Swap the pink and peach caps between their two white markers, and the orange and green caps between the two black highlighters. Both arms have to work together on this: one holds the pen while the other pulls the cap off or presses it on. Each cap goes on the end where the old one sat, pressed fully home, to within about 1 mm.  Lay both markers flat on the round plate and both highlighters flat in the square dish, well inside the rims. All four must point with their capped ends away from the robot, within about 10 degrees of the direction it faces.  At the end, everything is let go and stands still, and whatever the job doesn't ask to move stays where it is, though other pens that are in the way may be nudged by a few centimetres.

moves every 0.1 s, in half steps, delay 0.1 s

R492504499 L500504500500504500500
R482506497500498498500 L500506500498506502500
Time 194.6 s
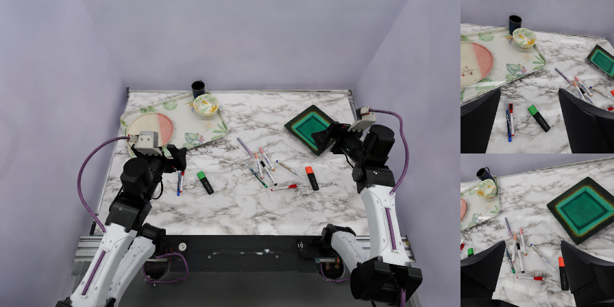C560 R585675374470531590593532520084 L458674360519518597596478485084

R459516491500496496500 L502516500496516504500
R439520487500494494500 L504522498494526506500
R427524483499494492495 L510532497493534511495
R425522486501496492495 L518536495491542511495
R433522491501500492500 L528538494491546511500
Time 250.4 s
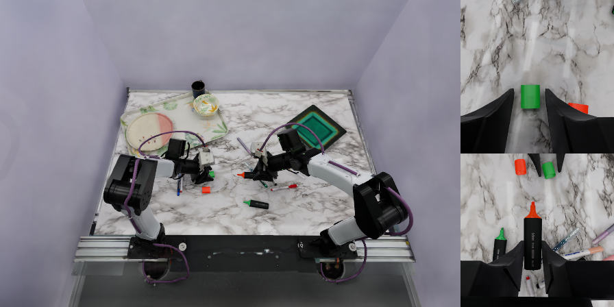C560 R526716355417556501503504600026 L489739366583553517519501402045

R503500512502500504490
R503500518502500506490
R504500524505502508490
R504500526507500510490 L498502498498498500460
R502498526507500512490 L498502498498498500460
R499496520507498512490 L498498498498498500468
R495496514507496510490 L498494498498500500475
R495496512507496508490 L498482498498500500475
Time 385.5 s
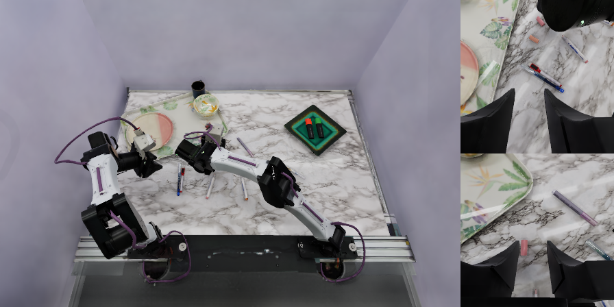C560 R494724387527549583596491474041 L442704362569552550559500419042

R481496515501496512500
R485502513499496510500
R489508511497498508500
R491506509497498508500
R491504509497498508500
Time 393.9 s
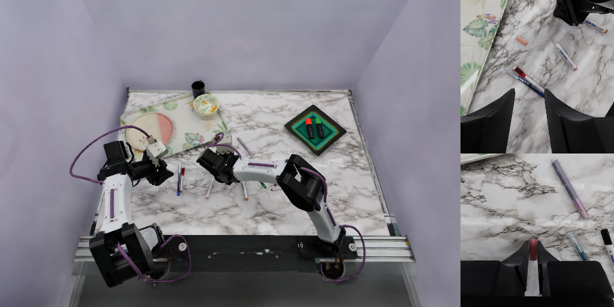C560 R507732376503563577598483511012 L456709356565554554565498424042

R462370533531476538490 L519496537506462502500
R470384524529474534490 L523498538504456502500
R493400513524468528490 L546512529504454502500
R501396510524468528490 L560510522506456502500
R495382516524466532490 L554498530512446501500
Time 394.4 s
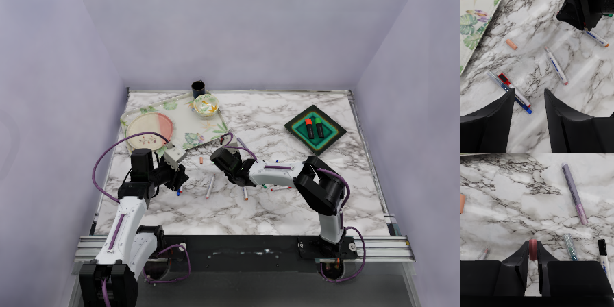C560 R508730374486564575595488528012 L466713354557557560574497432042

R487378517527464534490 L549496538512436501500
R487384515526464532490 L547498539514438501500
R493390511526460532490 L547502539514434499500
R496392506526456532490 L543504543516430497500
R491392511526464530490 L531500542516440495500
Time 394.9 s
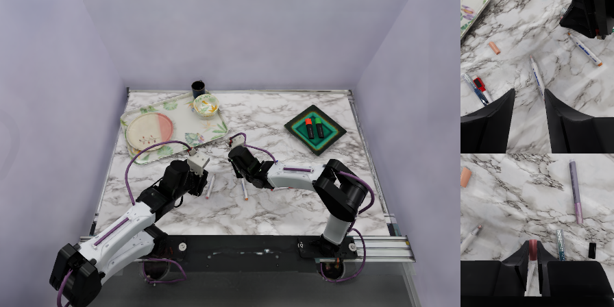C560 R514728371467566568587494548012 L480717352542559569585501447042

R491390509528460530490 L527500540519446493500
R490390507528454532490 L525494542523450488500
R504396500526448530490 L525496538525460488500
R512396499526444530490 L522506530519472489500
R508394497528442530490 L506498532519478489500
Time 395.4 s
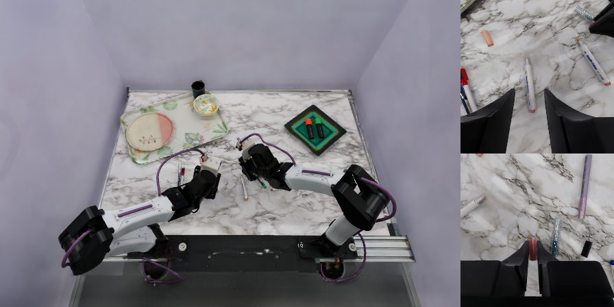C560 R520727366448566554573501569012 L486726352525561575594505465042

R505400490528438528490 L504492530519482489500
R507408483528436526490 L506484528517486491500
R512416479526434522490 L506482526516488493500
R518424475526434520490 L508480521514490495500
R520428470525436518490 L505480520514492495500
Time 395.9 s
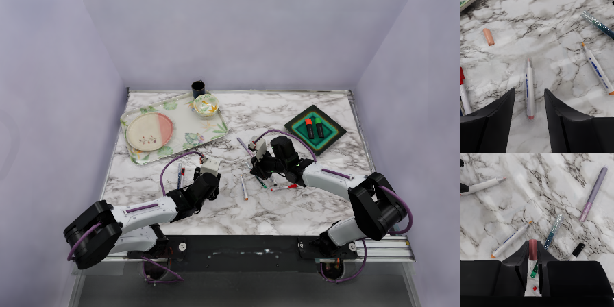C560 R527722363428561533547508588012 L486728354522558578596503471042

R508432479525450518490 L505480520512492495500
R505432482525454516490 L505482520512492497500
R503430490527458516490 L505484516512494497500
R506428498527460516490 L505486512508496497500
R501424510529470518490 L505486510506498498500
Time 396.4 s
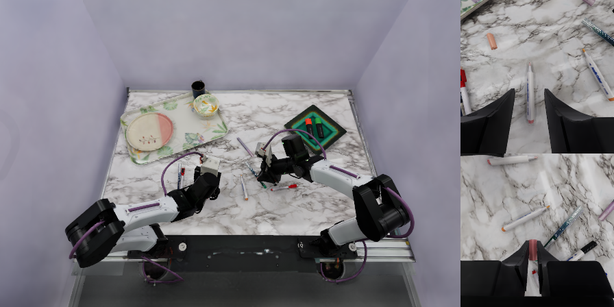C560 R532723355420559510521513597011 L486727356520555581596504473042

R495426514529472518490 L500492506
R495434512529474516490 L500494502
R499436514527476514490
R497438518527478514490
R497442518527480514490
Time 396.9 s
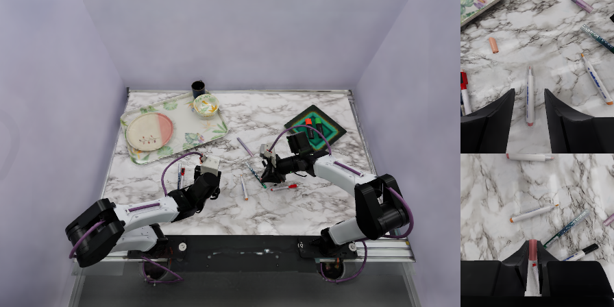C560 R535720352417556498506512599011 L486726356520554582597503474042

R495444518525482512490
R494446521525486512490
R490444525525490512490
R488446527525494512490
R488446529525496512490
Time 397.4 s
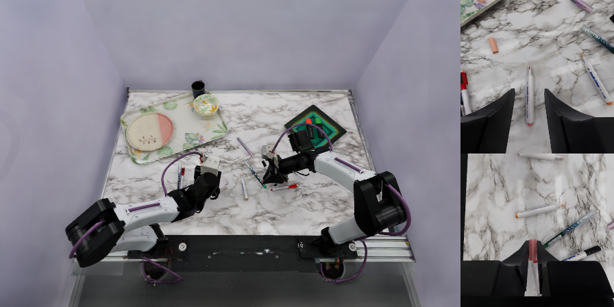C560 R536720351417555492499513599011 L487726356520553582597503474042

R486446531527498512490
R486446533527498512490
R488448531525498512490
R490456527521500510490
R493470519515500507490
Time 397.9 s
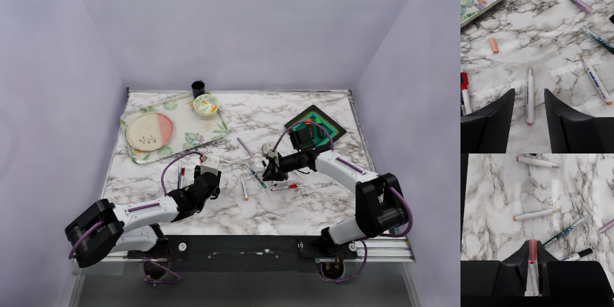C560 R535716353415553494498507600011 L486725356520554582597503474042

R497490508508500503490
hold
R500504500
R500506498
R502506496
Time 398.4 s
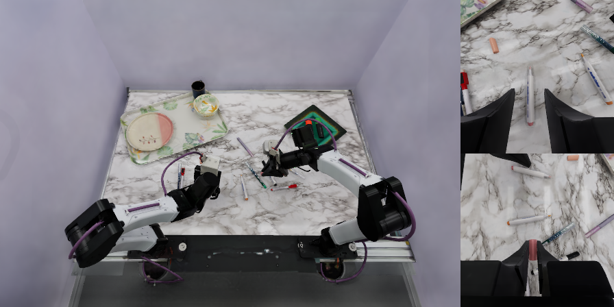C560 R534712355414551498497500600011 L486725356520554582597504474042

R502506496
R502506496
R502506496
R502506496
R502506496
R502506496
R502506496 L500508500500498498496
R502506496 L498516498
R502506496 L496536496500498498490
R502506496 L494552494500498500492
R502506496 L489564491498498502495
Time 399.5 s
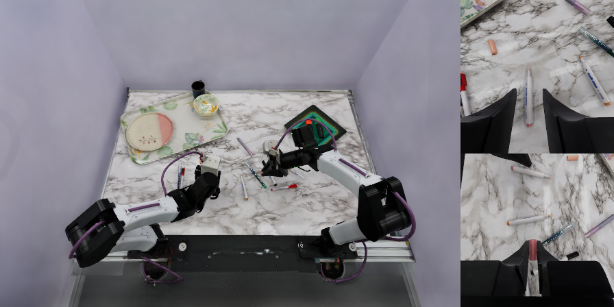C560 R534712355414551498497500600011 L487727357521553582597503474032

R502504498 L489560491
L496542496
L498534498504496496500
L498532498
L494532496
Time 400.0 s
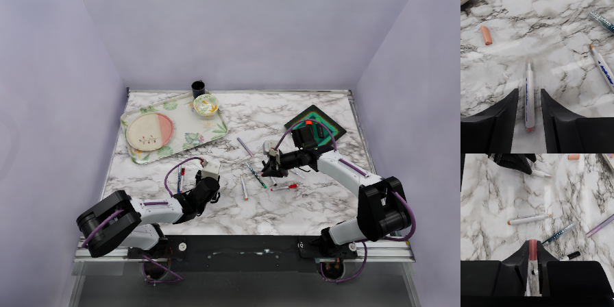C560 R534713355414551497497501600011 L486734356520554582596504474032

L494526494
L492526495
L492526495
L489526493
L489522491
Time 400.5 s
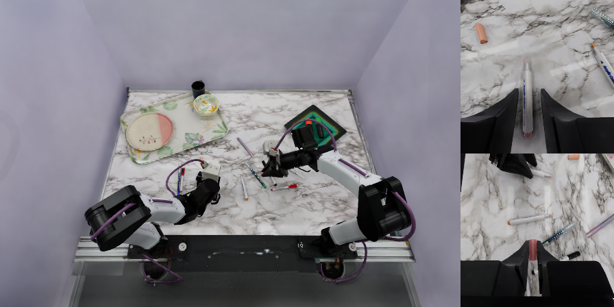C560 R534713355414551497497501600011 L487737356521553582596503474032

L489516493
L489514493
L487516491
L487518489
L487516491
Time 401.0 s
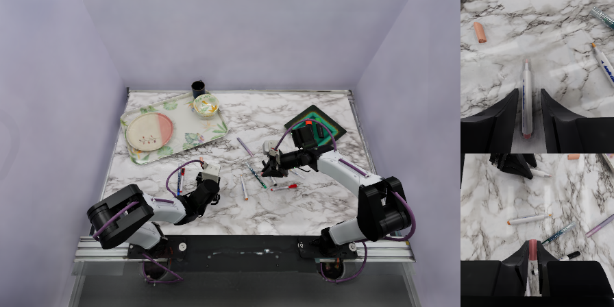C560 R534713355414551497497501600011 L487738356521553582597503474032

L492508497
L494506498
L494506498
L496504498
L496504496
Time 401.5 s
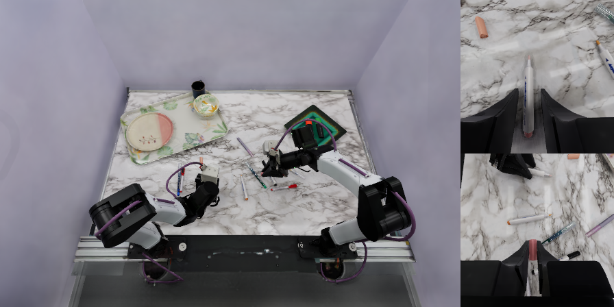C560 R534713355414551498498501600011 L486739356520552583597502476032

L496504496
L496504496
L496504496
L496504496
L496504496
L496504498
R490504503500502500490 L496504496
R481510507 L496504498
R461514513500506500490 L496504498
R441520518502506500490 L498504498
R431524521502508500490 L498504498498502502468
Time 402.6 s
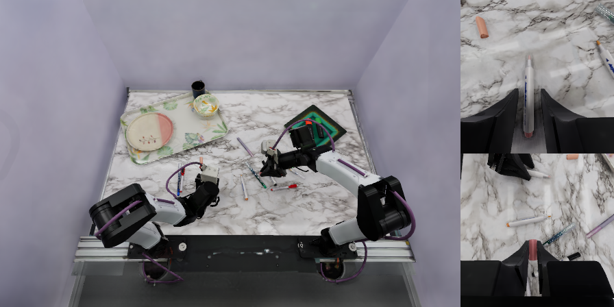C560 R532713355414551498499502600011 L486739356520552583597502476032

R432522527502510500490 L498502498498502502468
R448514528504510502490 L498498498498500502480
R462504525504508504490 L498494498498502502488
R476498522506506504490 L500482498498500502488
R481494517506504504490 L502470502500500500488
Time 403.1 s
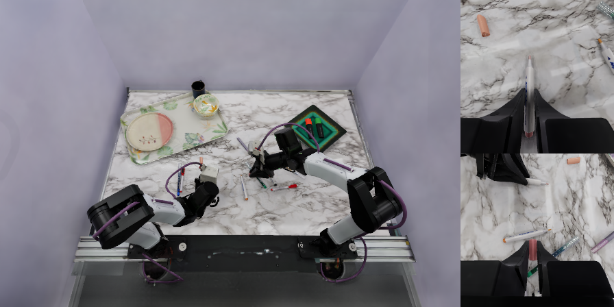C560 R523717357415553500503504600011 L485739355519553582597503476013

R485496515506502504490 L506446504
R487498513506500504490 L513424509
R489498511506500504490 L521400514505502492490
R489498511506500502490 L525388516507504489490
R491498509 L525400514505510492490
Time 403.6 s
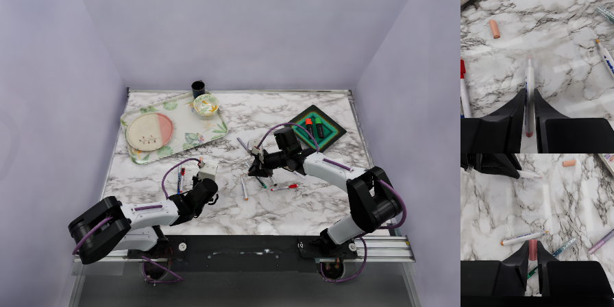C560 R522717358415552502504503600011 L483731354517555581597505476013

R492498505 L523414512504518494490
R496498504 L527436512502530496490
R498496504 L535448513502538494490
L545456517505548492490
L555458518507558487490
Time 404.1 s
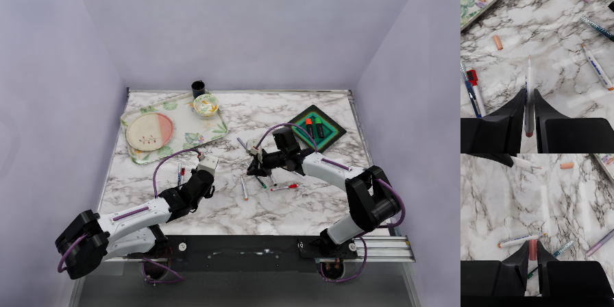C560 R521717359415552503504501600011 L484723354525558577594506465013

L564454521509562485490
L568450523513566481490
L574446525514568479490
L576444524516570479490
L576440526516572477490
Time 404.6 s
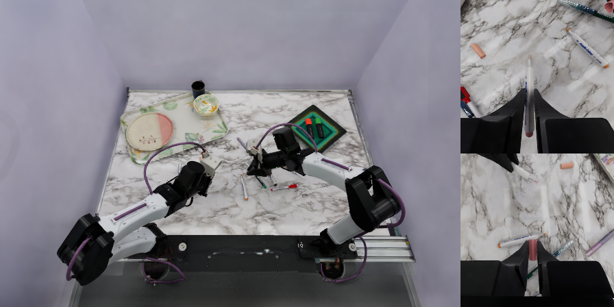C560 R521717359415552503504501600011 L486726354544564563580503440013

L578434528520572476490
L576432530520572474490
L574436529522572476490
L570438527520572476490
L564442523520570476490
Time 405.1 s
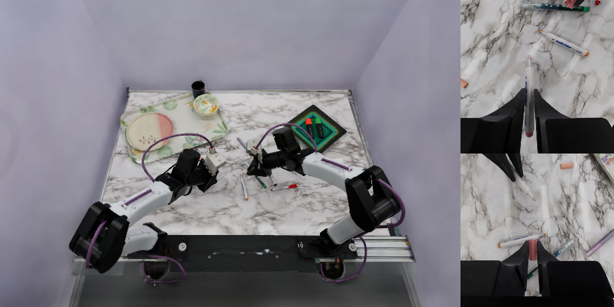C560 R521717359415552503504501600011 L494725355567563539552497415013

L553446518518556479490
L547452515517554481490
L545456511515554481490
L541456515515546483490
L537460515515544483490
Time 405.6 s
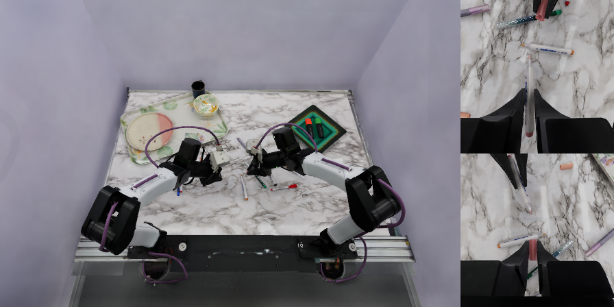C560 R521717359414552503504501600011 L499723356577560521529496404013

L535460511513542483490
L533460514513536483490
L529462516511530483490
L525466510511522483490
L523464512511516483490
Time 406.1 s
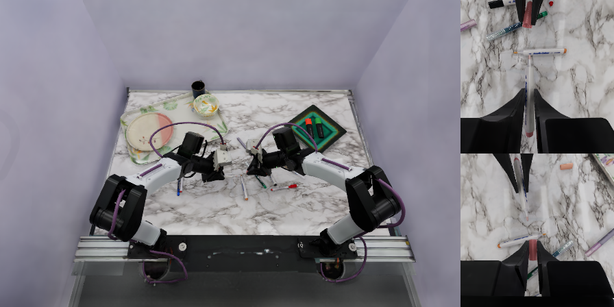C560 R521717359414552503504501600011 L502723356580560508512497401013

L521464516511512483490
L521464518511510483490
L522464520511510481490
L519466519509508483490
L517476513507506487490
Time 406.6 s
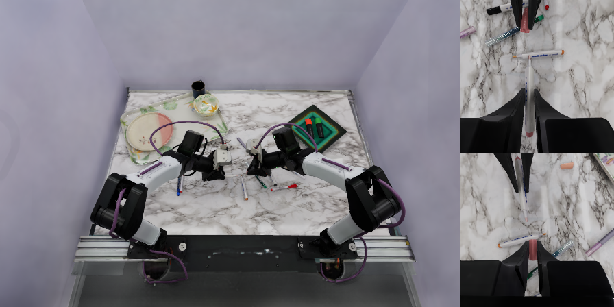C560 R521717359415552503504501600011 L503721356582557505508498400013

L513484507505504492490
L506492504504502496490
L504498502
hold
hold
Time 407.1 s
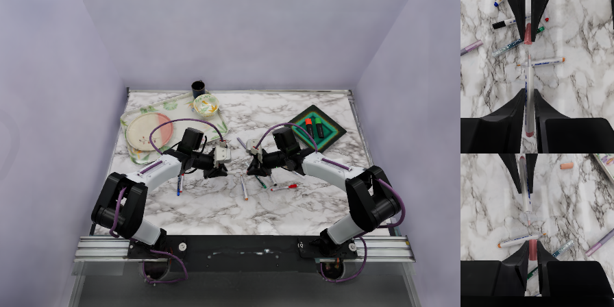C560 R521717359415552503504501600011 L505718358585552505505500400013

hold
L496502500
L496502500
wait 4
R496498496500498502490 L498502498
R491496493502496502490 L500502498
R491496489 L502502496
R489496487502494502490 L504502496498502502490
R489496489 L504502494
R489496489 L506502494
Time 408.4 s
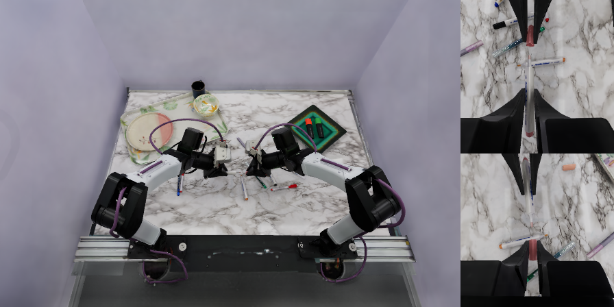C560 R520717358415552502503501600011 L505718358585553505505500400013

R489496489502496502490 L507504491500504500490
R489496489502494502490 L509504489
R493496492 L509504489
R496496494 L509504489
R496496496 L507504491
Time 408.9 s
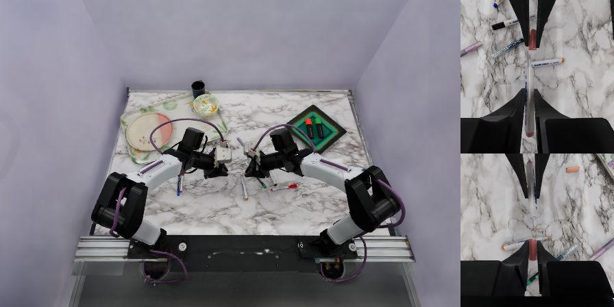C560 R519717356415552500501501600011 L506718357585553504505500400013

R496496496 L505504492
R496496494 L506504494
R496496496 L506504494
R496496496 L504504494
R498496498 L502504496
R498496498 L500504498
R500496498 L500504498
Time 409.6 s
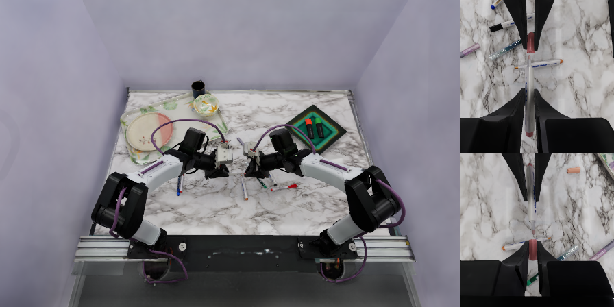C560 R519717356415552500500501600011 L507717357585552503503500400013

R498496500 L500504498
L498504496
hold
hold
hold
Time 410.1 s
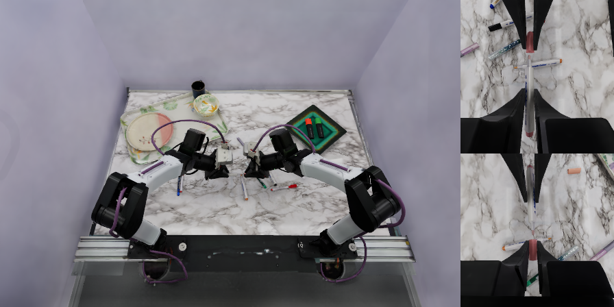C560 R519717356414552499500501600011 L506718356585553503503500400013

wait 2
R500498500 L502498500
R498498498 L504498498500502500490
R498498498 L504498498
R496498496 L506498496
R498498496 L506498496
R498498496500500500490 L506498496
R498500496 L504498496500502500490
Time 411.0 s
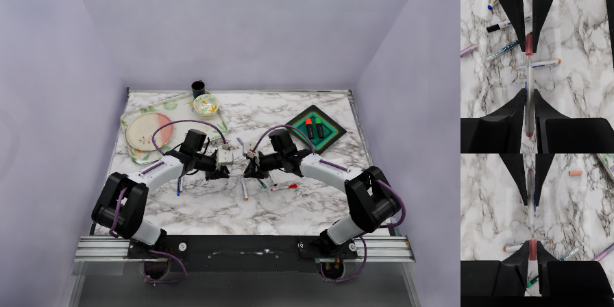C560 R518716355414551499499500600011 L507718355585553502502500400013

R498502494 L504498498
R498502494498500500490 L504498498
R498502494 L504498496
R498502496498500500490 L506498496500502500490
R498502494 L506498496
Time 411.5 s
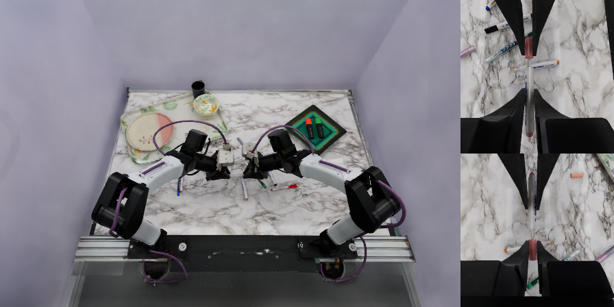C560 R517716355414551498498500600011 L508718355585553501501500400013

R498502494498498498490 L504498496
R498502494 L504498496500502500490
R497502492 L504498496
R497502492 L506498496
R498502494 L506498496
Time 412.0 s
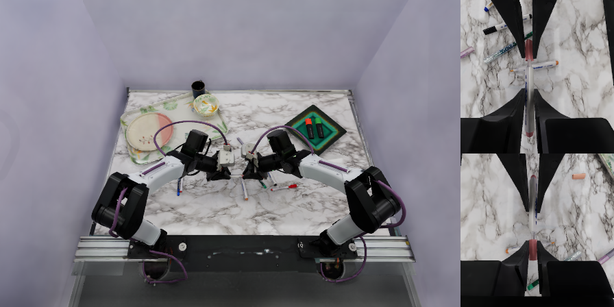C560 R517716354414551497497500600011 L508718354585553500500500400013

R498502496 L504498496
hold
hold
R500502496 L502498498
R498502496498500500490 L504500496500502500490
R498502494 L504498496
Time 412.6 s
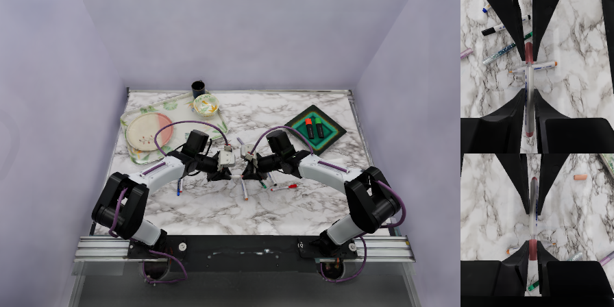C560 R516716353414551496496500600011 L509718354585553500500500400013

R498502494500498500490 L506500496
R495502492 L506500494500504500490
R495502492 L506500494
R491500493 L508498493
R489500493500496502490 L510498493502506498490
R487498493502494504490 L514498493504506496490
R483496493503494508490 L516496495504508494490
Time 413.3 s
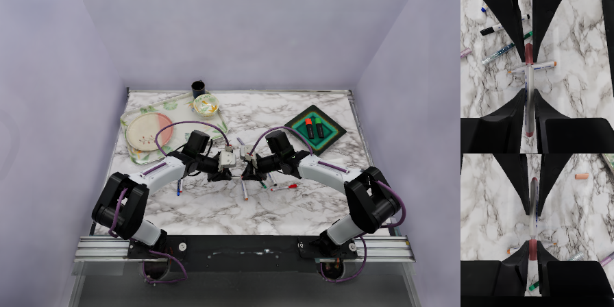C560 R516717353415552496496500600011 L509718353585553500500500400013

R479496494505492510490 L518496495505510492490
R476494496507492512490 L522496494505510490490
R476494496507492512490 L520496495505510490490
R476494496507490512490 L520494495505510492490
R475494494505490512490 L520494495503510492490
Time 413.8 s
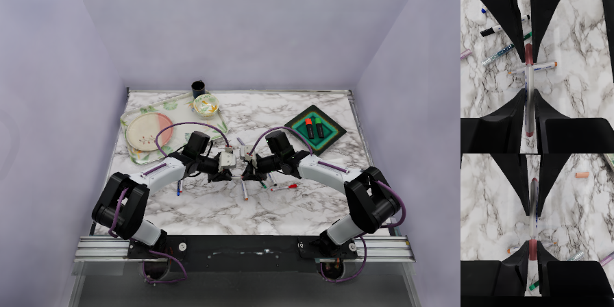C560 R516717353415553497496501600011 L510719353585553500499501400013

R475494494505490512490 L520492495503510492490
R475494494505490512490 L520492495503510492490
R475494494505490514490 L520492495503510492490
R482494495503492510490 L514492495502508494490
R490494495500496506490 L508492495500506496490
R496492496 L504488496500504498490
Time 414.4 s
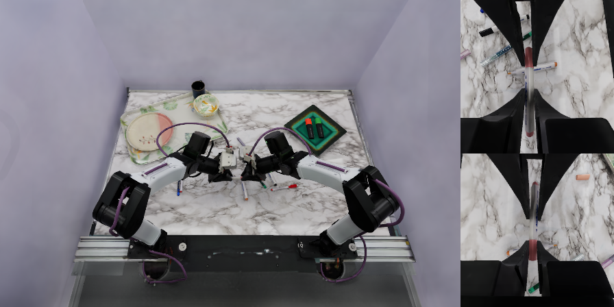C560 R515718353415552496495500600011 L510720353585553500499501400013

R500490496500498502490 L502486496498502498490
R498490496 L502486496
R498490496 L502488496
R498490496 L502488496
R498490496 L502486498
R498490496 L502486498
R500490498 L502486498
R500490498 L504488500
R500492500 L504488500
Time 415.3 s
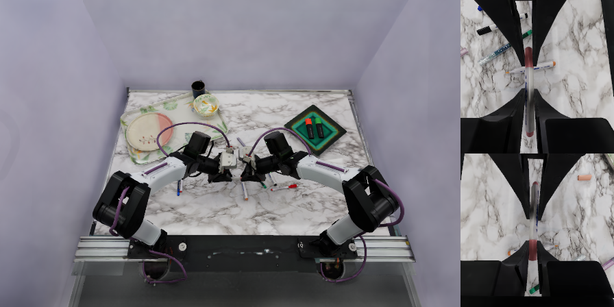C560 R515718352415552495495500600011 L510720353584554499499499400013

R500492500 L504488502
R500492500 L504490502
R500492502 L504490502
R500494502 L504490502
R500496502 L502492502
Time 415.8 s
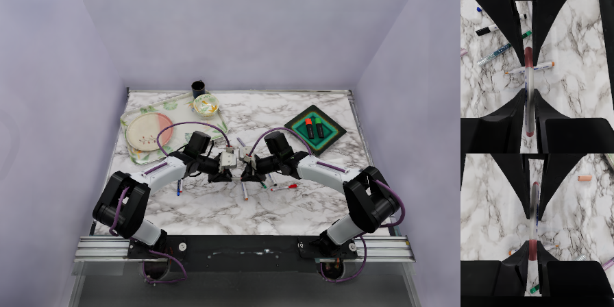C560 R515717352415552495494500600011 L510719352585553498499499400013

R498496502 L502494504
L502494504
L502496504
L502496502
L502496502
L502496504
L502496504
L502496502
L502496504
L502496502
L502496502
L502496504
L502496504
L502496504
L502496504
L502496504
R498498502500500502524 L502496504
R498498502500500502524 L502496504502502500490
R498500502500500502521 L498496504
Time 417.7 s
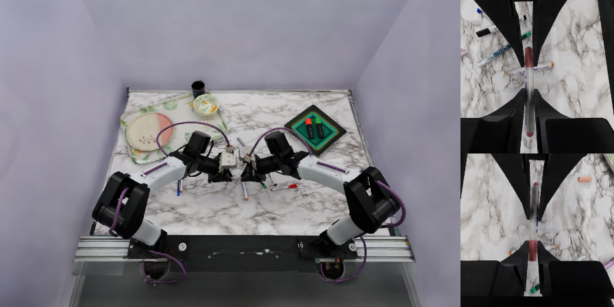C560 R514716351414550494493500600023 L511718352586551497497499400013

R511512509500506494500 L478512506499494510490
R525522510497510490500 L458522505495488514490
R531522510497510488500 L446518506493486517490
R537522511497512488500 L429512515491478517490
R543522511497514488500 L413512522489472517490
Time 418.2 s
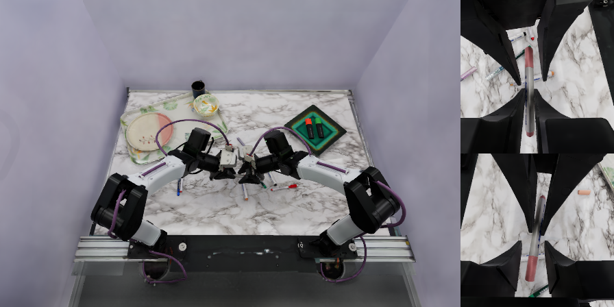C560 R513713351412546492490498599034 L512712353589546496493505400013

R539524517495522488500 L400516533487462517490
R535530517495528488500 L393522540485456517490
R529536510491526487500 L412530531483462519490
R517544511489534487500 L406542537484456521490
R503542518487542487500 L401550541482452521490
